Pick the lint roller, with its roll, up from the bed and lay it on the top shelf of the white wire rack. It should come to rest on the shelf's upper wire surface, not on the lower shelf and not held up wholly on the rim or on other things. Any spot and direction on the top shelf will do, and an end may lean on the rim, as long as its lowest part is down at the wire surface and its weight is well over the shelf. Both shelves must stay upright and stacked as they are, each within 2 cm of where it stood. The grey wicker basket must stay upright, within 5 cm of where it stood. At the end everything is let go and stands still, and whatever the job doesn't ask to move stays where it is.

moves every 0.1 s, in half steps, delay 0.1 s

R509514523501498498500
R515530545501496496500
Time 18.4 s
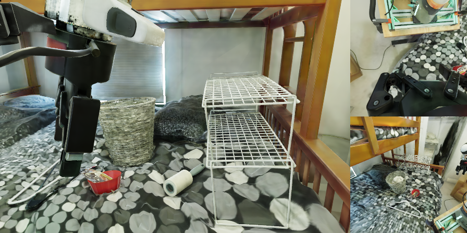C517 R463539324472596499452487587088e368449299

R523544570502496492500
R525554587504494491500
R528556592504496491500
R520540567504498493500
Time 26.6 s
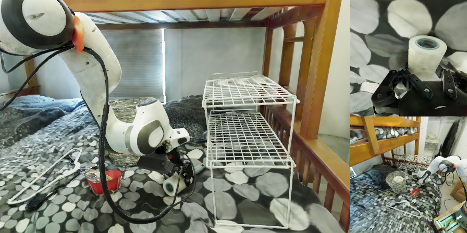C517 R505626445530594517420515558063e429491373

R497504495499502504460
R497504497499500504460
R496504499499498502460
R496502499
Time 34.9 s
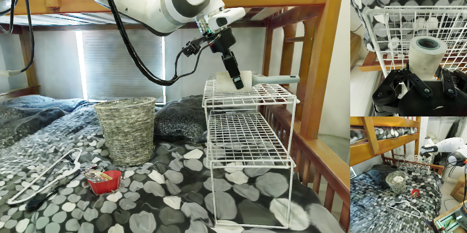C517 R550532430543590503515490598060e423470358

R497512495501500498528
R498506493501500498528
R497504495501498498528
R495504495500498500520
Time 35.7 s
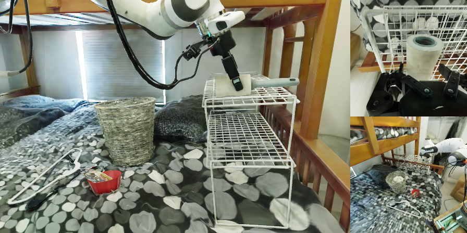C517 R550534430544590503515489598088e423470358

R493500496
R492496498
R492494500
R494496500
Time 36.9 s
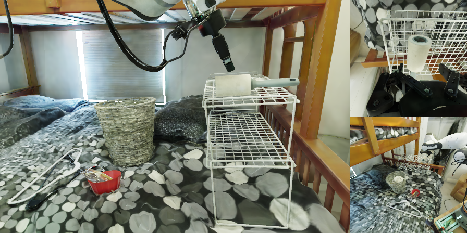C517 R541517428545589505512489599088e416462351

R399428428499506504500
R428462442498506506500
R457488460498504506500
R481504477499506504500
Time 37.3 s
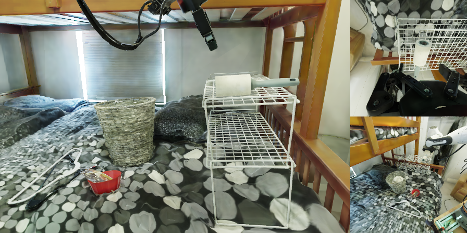C517 R528505421545589505512489599088e407453340

R497510487498506501500
R504508493498506501500
R507502496
R509498498
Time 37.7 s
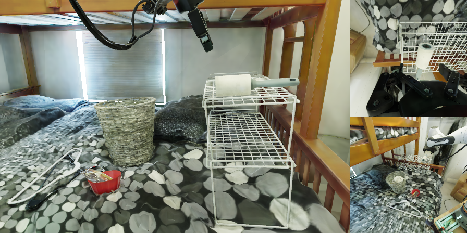C517 R526506419544590504513489599088e406452338

R509496498
R506496502
R505498503
R505496505
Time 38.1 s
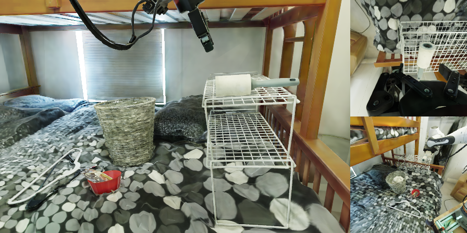C517 R526506418544590503514489598088e406452338

R507496506
R505498503
R503500503
hold
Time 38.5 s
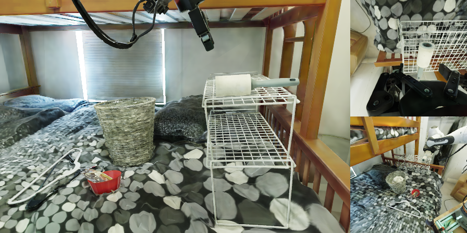C517 R526506419544590503515490598088e406452338

hold
hold
hold
hold
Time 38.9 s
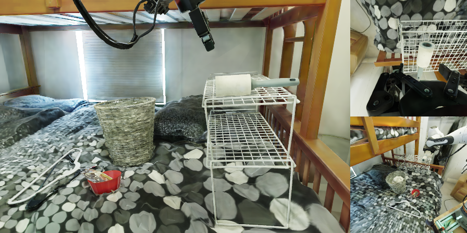C517 R527506419544590502515490598088e406452339

hold
hold
hold
hold
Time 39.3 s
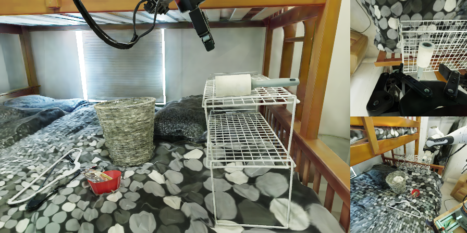C517 R527506419544590502515490598088e406452339

hold
hold
hold
hold
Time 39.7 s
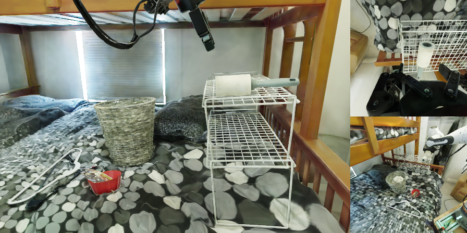C517 R527506419544590502515490598088e406452339

hold
hold
hold
hold
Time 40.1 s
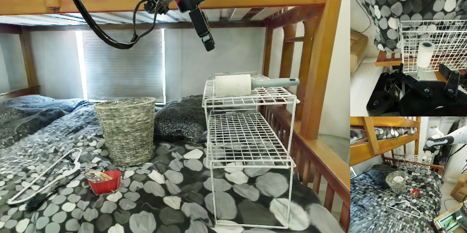C517 R527506419544590502515490598088e406452339

done
